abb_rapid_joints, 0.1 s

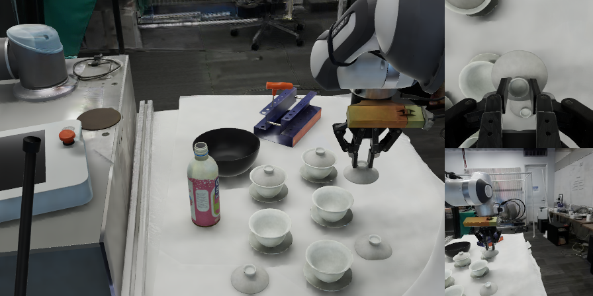R joints -3 15 1 -115 -3 131 0, 600 -27 135, 1 -1 -100, -1 -100 1, 25. Camera -253 203 732, 83 6 -55, 5 -100 -4
MoveAbsJ [-3.3,14.9,1.0,-114.7,-2.6,130.7,0.1], vmax, fine, tool0;
g_MoveTo 25.2;

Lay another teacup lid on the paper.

MoveAbsJ [-5.5,21.4,0.3,-107.1,-1.0,129.2,-2.5], vmax, fine, tool0;
g_MoveTo 0.3;
